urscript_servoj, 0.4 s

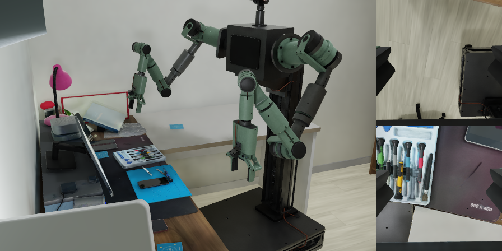R joints 117 -72 -65 -118 27 135 5, 496 -448 225, 26 2 -97, 3 -100 -1, 75. L joints 50 81 -88 -109 -32 142 -37, 497 448 229, 0 -1 -100, 0 -100 1, 75. Torso joints 688. Base. Camera 1297 1353 852, -50 -79 -34, -84 54 0
servoj([2.0361, -1.2585, -1.1321, -2.0656, 0.4625, 2.3577, 0.0937]) # right
rq_move(0) # right
servoj([0.8801, 1.4193, -1.5378, -1.8992, -0.5631, 2.4806, -0.6441]) # left
rq_move(0) # left
set_torso([0.688])
set_base([0.000, 0.000, 0.0000])

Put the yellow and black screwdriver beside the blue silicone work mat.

set_base([0.014, 0.014, 0.0302])
